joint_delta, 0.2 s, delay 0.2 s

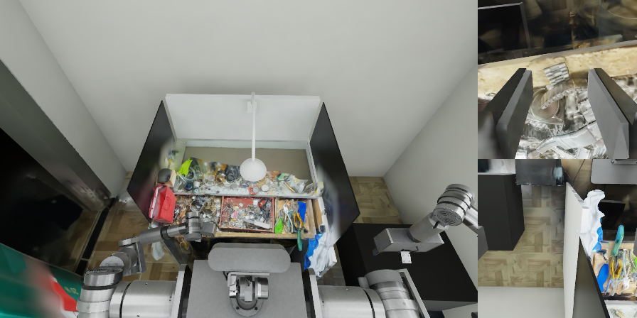R joints 83 27 -48 -120 130 101 -135, 183 -492 311, 2 0 -100, -1 100 0, 80. L joints -115 -75 165 -121 -21 110 107, 367 215 -33, 15 0 -99, 15 99 3, 30. Camera -96 13 1143, 63 2 -77, 3 -100 0

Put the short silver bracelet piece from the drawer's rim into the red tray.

R501498499496499500502499 L581456451512618517424496
